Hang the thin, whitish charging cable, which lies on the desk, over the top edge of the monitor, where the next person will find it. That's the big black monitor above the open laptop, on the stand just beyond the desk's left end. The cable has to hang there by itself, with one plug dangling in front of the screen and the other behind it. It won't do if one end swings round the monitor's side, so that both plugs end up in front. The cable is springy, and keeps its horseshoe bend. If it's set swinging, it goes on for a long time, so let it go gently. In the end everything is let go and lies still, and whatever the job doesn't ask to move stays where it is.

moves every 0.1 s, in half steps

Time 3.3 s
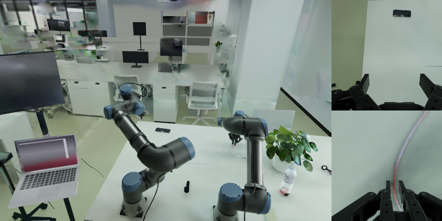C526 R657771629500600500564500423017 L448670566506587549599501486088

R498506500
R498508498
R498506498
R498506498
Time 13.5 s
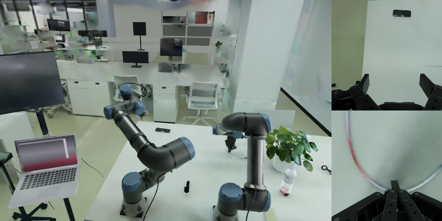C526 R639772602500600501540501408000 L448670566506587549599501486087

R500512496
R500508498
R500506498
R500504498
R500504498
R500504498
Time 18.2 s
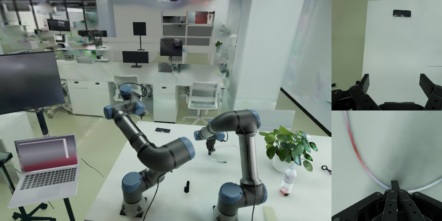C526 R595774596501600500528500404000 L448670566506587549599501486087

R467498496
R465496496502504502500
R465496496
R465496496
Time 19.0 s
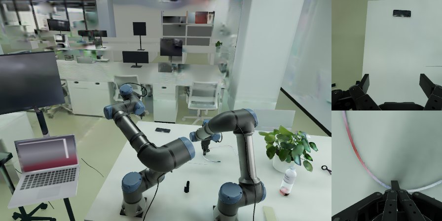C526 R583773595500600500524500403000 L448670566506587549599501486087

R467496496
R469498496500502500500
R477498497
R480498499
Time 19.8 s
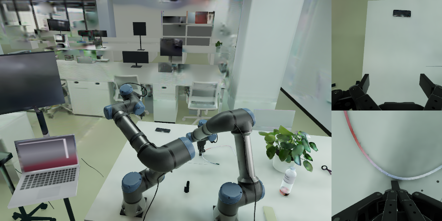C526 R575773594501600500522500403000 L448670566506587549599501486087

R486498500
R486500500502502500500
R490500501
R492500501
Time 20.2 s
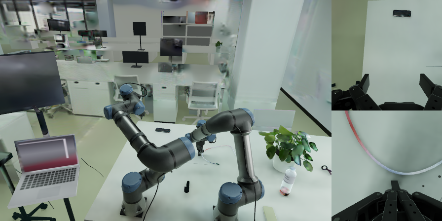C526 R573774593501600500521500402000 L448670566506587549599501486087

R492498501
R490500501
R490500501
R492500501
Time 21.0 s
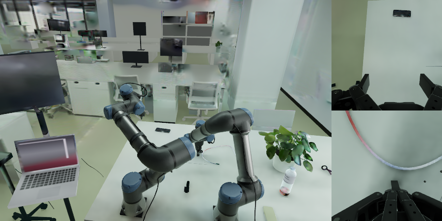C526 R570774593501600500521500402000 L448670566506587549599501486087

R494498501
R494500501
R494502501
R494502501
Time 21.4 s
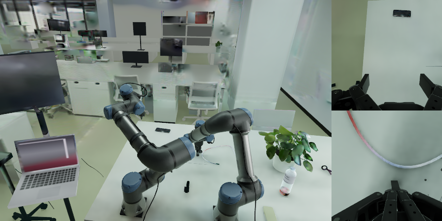C526 R569774593501600500521500402000 L448670566506587549599501486087

R494500501
R492500499
R490500501
R492498501
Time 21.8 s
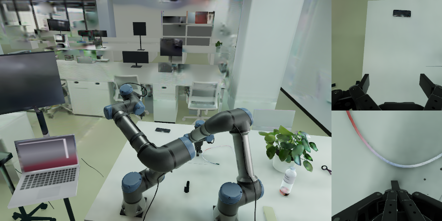C526 R569774593501600500520500402000 L448670566506587549599501486087

R490498503
R496498500
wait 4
R500500500
hold
hold
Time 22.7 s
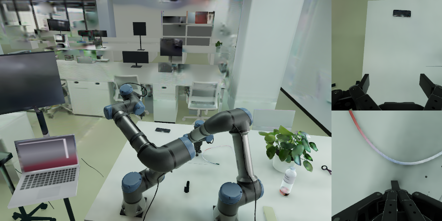C526 R568774593501600501521500402000 L448670566506587549599501486087

hold
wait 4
R500484500
R500470500
R502442500
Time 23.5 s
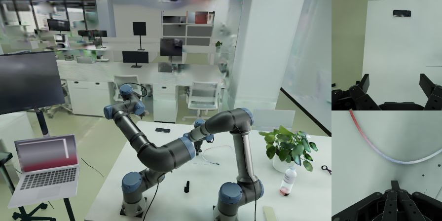C526 R568771593501600500521500402000 L448670566506587549599501486087

R504426500500498500500
R523406487504486498500
R539402477505474493500
R560402466507464491500
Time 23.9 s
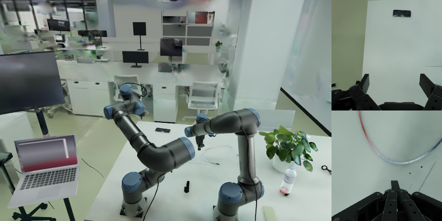C526 R572755590503600503530502405000 L448670566506587549599501486087

R566406462507464491500
R571410457507464493500
R569410457507466493500
R571412457507468491500
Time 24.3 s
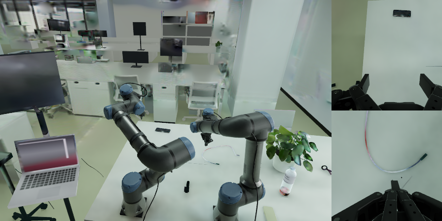C526 R584739583506599508551504414000 L448670566506587549599501486087

R571412457507468491500
R575414454507468491500
R575418454505468493500
R577420452505470493500
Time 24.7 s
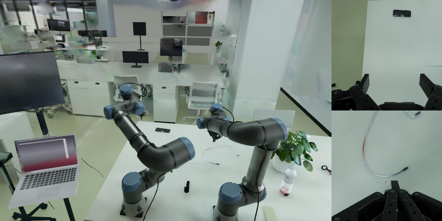C526 R597723575509599514567505426000 L448670566506587549599501486087

R579422452505470493500
R580424450507470493500
R582428447507470493500
R584430445505470493500
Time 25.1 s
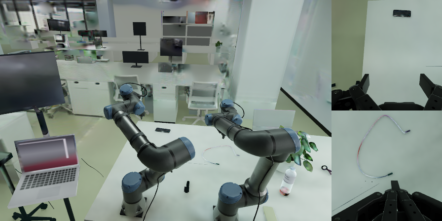C526 R612709566509598520580505440000 L448670566506587549599501486087

R584434445505472493500
R586436445505472493500
R586436445507472493500
R565454458503478496500
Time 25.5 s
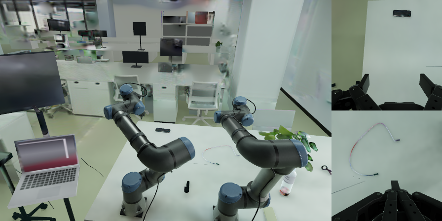C526 R627698556510596525589503455000 L448670566506587549599501486087

R543470472502486498500
R524484485500492498500
R526484485502492498500
R524484485502492498500
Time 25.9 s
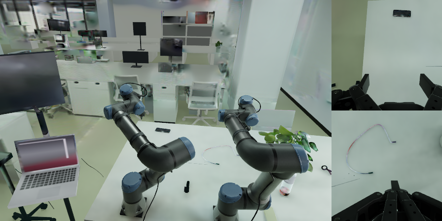C526 R632695552509596526592502460000 L448670566506587549599501486087

R526484485502492498500
R524484485502494498500
R519488488
R519488490502496500500
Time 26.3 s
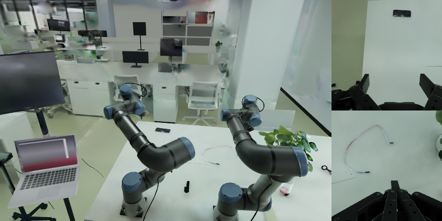C526 R636693550509596528593502463000 L448670566506587549599501486087

R517488490502494500500
R521488487502492498500
R517490490502494498500
R517490490
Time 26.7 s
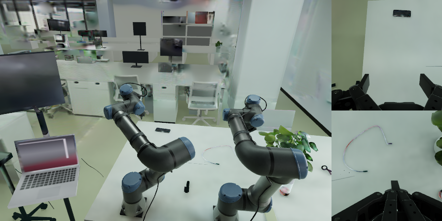C526 R639691547509595529594501467000 L448670566506587549599501486087

R517490492500496500500
R515490492
R513494492500496498500
R509496493
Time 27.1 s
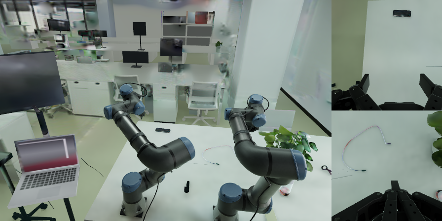C526 R642689546509595529595501469000 L448670566506587549599501486087

R509494495502496498500
R507496495
R508496497
R508498497
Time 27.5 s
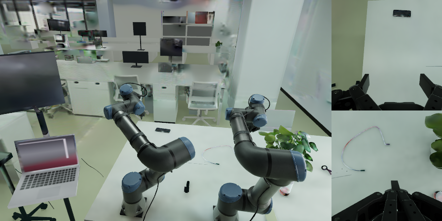C526 R643689545509595530595500470000 L448670566506587549599501486087

R507498495
R508496497500498500500
R506496497
R506496497
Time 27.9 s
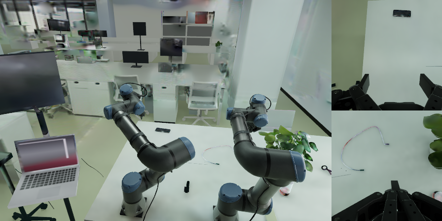C526 R644688544509595530596500471000 L448670566506587549599501486087

R504498498
R506498497500498500500
R506498497
R506496497
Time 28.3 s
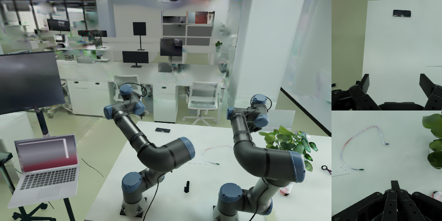C526 R645688544508595530596501472000 L448670566506587549599501486087

R504496498
R504496498500498500500
R504498498
R506498497
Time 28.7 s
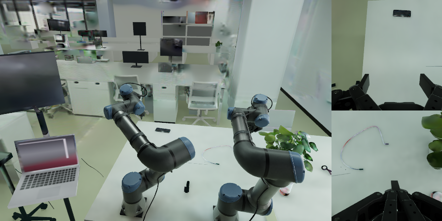C526 R646688543508595530596501472000 L448670566506587549599501486087

R506498497500498498500
R504498500
hold
hold
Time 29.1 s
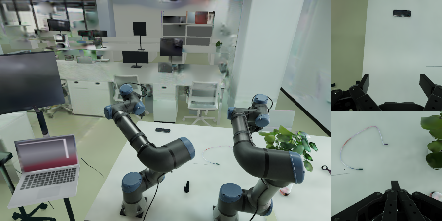C526 R646687543509595530596500473000 L448670566506587549599501486087

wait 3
L501500506500506502500
L503498512499512504500
L504498520499520508500
L507496525497526510500
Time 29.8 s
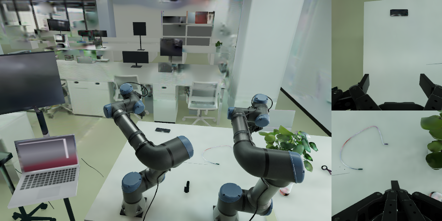C526 R646687543509595530596500473000 L448670568507587548597504478087

L508498531498532512500
L511498539496538515500
L514502545496542517500
L519502552496548519500
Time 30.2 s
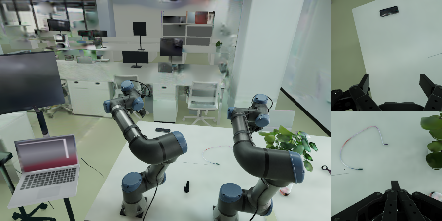C526 R646687543509595530596500473000 L451670575510589544589512455087

L523504558498554518500
L530508565499560520500
L535514570499564522500
L544518575499566522500
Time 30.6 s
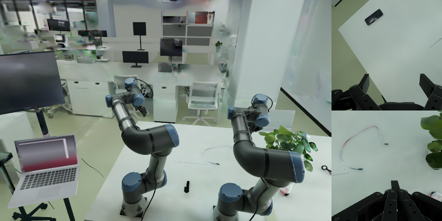C526 R646687543509595530596500473000 L456672586514591538564521426087

L550524578499570522500
L559528583499574524500
L567536586499578524500
L578542589499580524500
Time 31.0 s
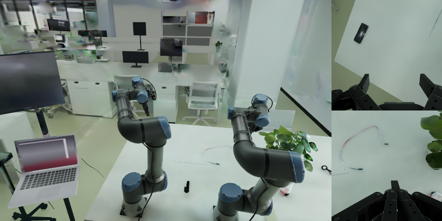C526 R646687543509595530596500473000 L467677601517594530521527406087

L590550588501582522500
L599558586501584522500
L609564581501586522500
L619572578501588522500
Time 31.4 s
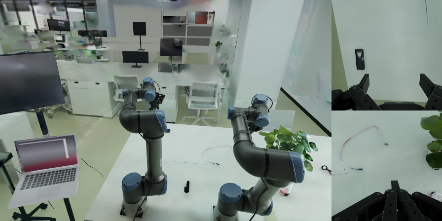C526 R646687543509595530596500473000 L485687616517596521467526409087

L630578572502590520500
L637586565502590520500
L644592557502588518500
L649598546502588518500
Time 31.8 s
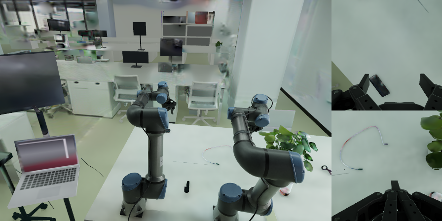C526 R646687543509595530596500473000 L510703627515598514421520442087

L652602535502586516500
L654606525502586516500
L653608515502584514500
L654610505502582514500
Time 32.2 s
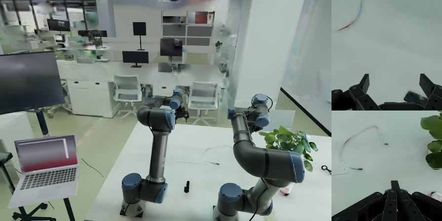C526 R646687543509595530596500473000 L538722632512599507401512491087

L650612493501580512500
L645610484500576512500
L636608477499572510500
L629604472499568510500
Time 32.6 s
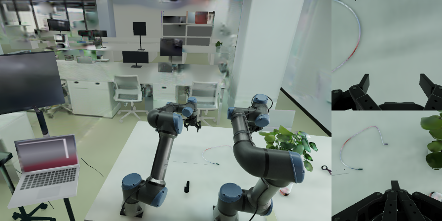C526 R646687543509595530596500473000 L563741629507600503407506537087

L619602465501564508500
L610594464501560508500
L598588462499554508500
L588578463499548508500
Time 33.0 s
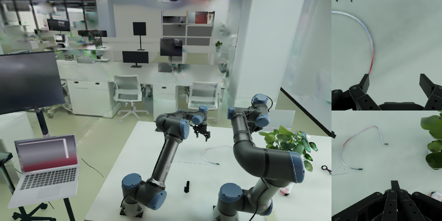C526 R646687543509595530596500473000 L583757622503600501427501568087

L574570463499540506500
L560560466499534504500
L547548474498528502500
L534536480500520502500
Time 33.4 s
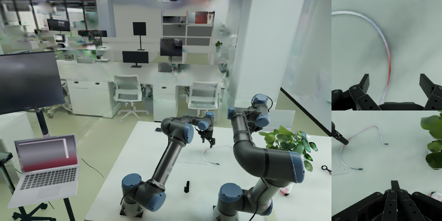C526 R646687543509595530596500473000 L593767616500600500442501582087

L521522487500512502500
L509510495
L502506500
hold
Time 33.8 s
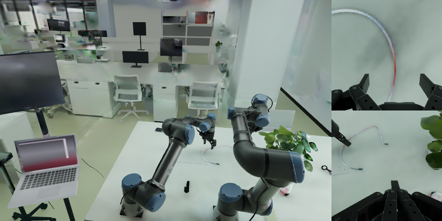C526 R646687543509595530596500473000 L595769615500600500445500584087

hold
hold
hold
L500502500500500500460
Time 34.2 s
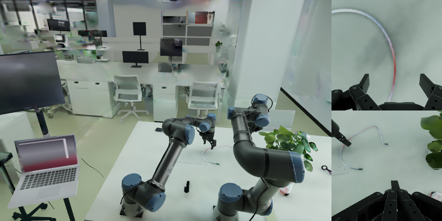C526 R646687543509595530596500473000 L595770615500600500445500584087

L498502500500500500460
L498504500500500500460
L496506500500500500460
L496506500500500500463
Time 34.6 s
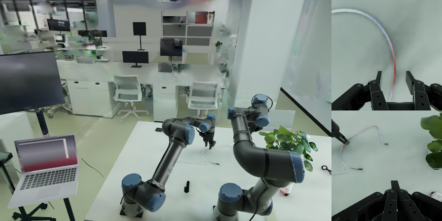C526 R646687543509595530596500473000 L595770615500600500445500584038

L494506501500498500473
L496504502500498500487
L496504502
L496504502
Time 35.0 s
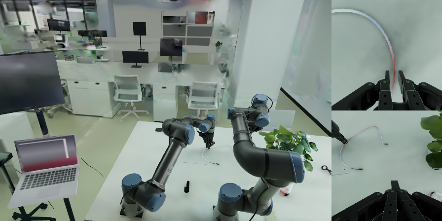C526 R646687543509595530596500473000 L594771615500600500445500583018

L496506500
L496506500
L498506500
L498506502
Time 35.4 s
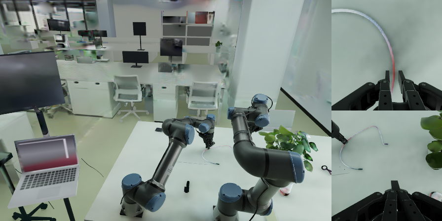C526 R646687543509595530596500473000 L594772615500600500445500583018

L498506500
L498506500
L498506500
L498504502
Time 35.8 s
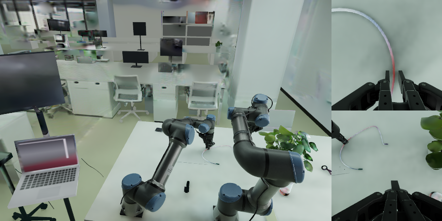C526 R646687543509595530596500473000 L594773615500600500445500583018

L498506500
L498506500
L500504500
L500504500
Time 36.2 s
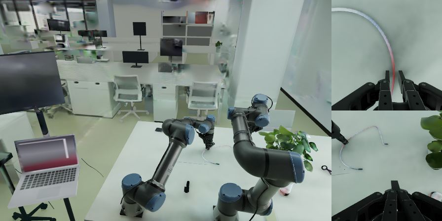C526 R646687543509595530596500473000 L594773615500600500445500583018

hold
L500502500
L500502500
L500504500
L498504500
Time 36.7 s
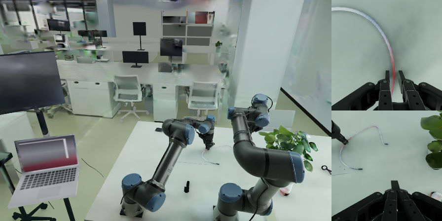C526 R646687543509595530596500473000 L594774616500600500445500583018

L498504500
hold
L500504500
L500504500
L500504500
L500500500
hold
L500498500
hold
L500500500500500500494
L500502500500500500494
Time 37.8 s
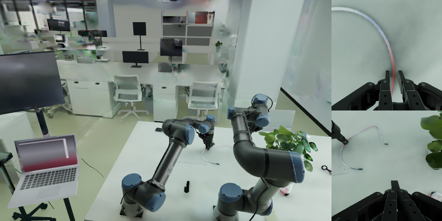C526 R646687543509595530596500473000 L594774616500600500445500583015

L500502500500500500495
hold
hold
hold
hold
L500500500
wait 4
L500500500500500500488
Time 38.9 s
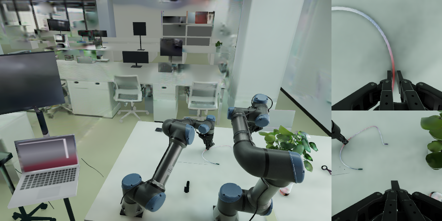C526 R646687543509595530596500473000 L594774616500600500445500583011

L500500500500500500488
L500500500500500500489
hold
hold
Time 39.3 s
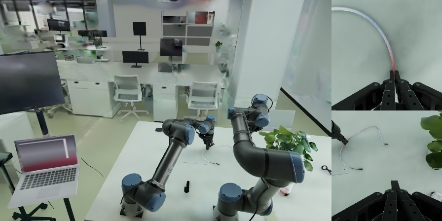C526 R646687543509595530596500473000 L594774616500600500445500583003

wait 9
L500492500504502501497
L500484500510502501497
L500468500519504504497
L500456502523506503497
L500442504531508506497
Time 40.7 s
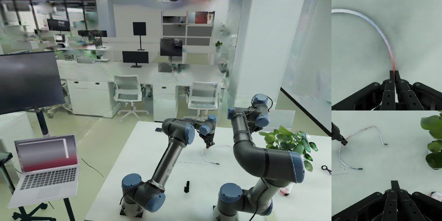C526 R646687543509595530596500473000 L594769616498599511447490584003

L500436504535508506497
L502426504541510507497
L502422504543510505497
L500420504545510504497
